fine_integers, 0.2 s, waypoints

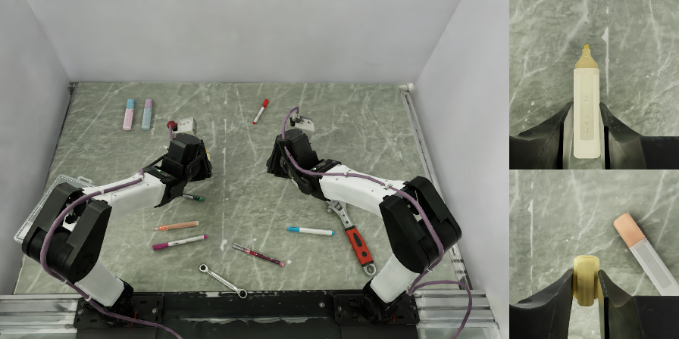R 370 -72 90, 76 23 -61, 1 -94 -34, 23. L 369 120 75, 77 -19 -61, 1 -95 31, 23. Camera -180 15 950, 52 -3 -85, -2 -100 3
36968,-7213,8969,-25604,1899,-11753,2283,36941,12025,7524,25821,2022,12127,2344

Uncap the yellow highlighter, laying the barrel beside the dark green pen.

34670,-8339,6177,-28134,438,-11829,0,37817,14145,6019,27535,934,14003,0
